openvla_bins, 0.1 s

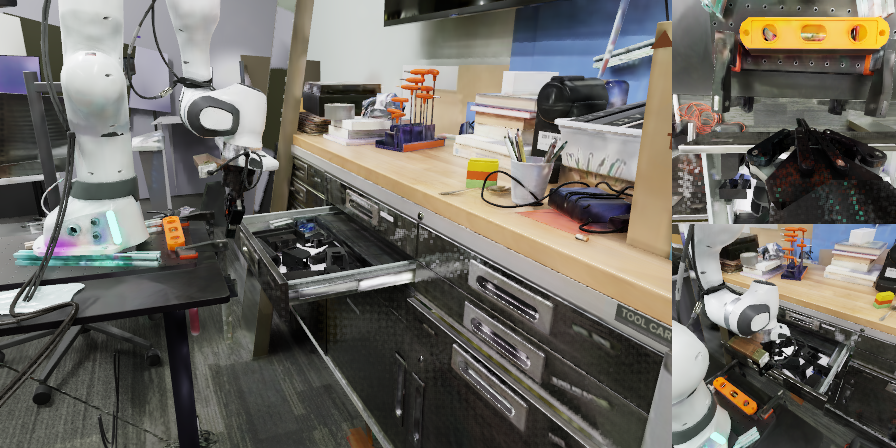R -256 21 1170, -19 95 24, -37 -30 88, 0. Camera 257, 0 -95 -31

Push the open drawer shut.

130 135 131 129 128 127 1
